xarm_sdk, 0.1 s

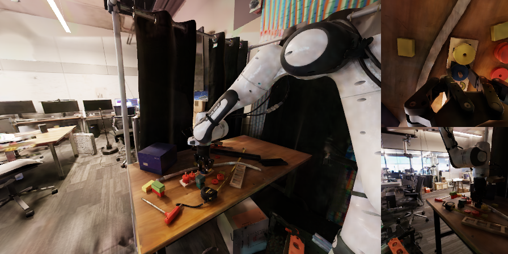R 573 -29 27, -1 0 -100, -100 4 1, 36. Camera 135 471 457, 71 -66 -24, -69 -72 -3
arm.set_servo_cartesian([572.6, -28.5, 26.5, 179.6, 0.3, -92.5])
arm.set_gripper_position(369)

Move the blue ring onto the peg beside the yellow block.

arm.set_servo_cartesian([572.9, -28.3, 27.0, 179.7, 0.2, -92.6])
arm.set_gripper_position(53)
